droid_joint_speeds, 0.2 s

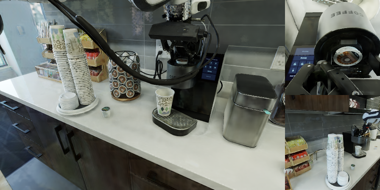R joints -16 29 -17 -66 26 115 -41, 727 -326 309, 43 4 -90, -7 100 1, 66. Camera 167 -546 460, 71 52 -47, 58 -81 -2

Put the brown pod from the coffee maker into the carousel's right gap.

[0.01, 0.01, 0.00, -0.01, 0.00, 0.02, 0.00, 0.26]
